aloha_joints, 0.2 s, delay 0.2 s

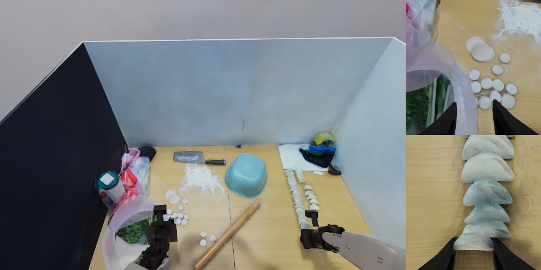R joints -21 -60 71 88 -95 -23 -30, 411 -369 14, 25 0 -97, -4 -100 -1, 37. L joints -18 28 -24 -105 39 21 -35, 450 211 125, 76 7 -64, 8 -100 0, 36. Torso joints -131. Base. Camera 157 61 927, 68 0 -73, 0 -100 0
[-0.311, 0.484, -0.411, -1.835, 0.677, 0.365, -0.607, 0.40, -0.362, -1.041, 1.238, 1.530, -1.651, -0.403, -0.522, 0.41, -0.131, 0.000, 0.000, 0.000]

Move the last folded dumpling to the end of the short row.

[-0.311, 0.484, -0.411, -1.835, 0.677, 0.365, -0.607, 0.40, -0.362, -1.060, 1.237, 1.544, -1.658, -0.403, -0.543, 0.39, -0.131, 0.000, 0.000, 0.000]
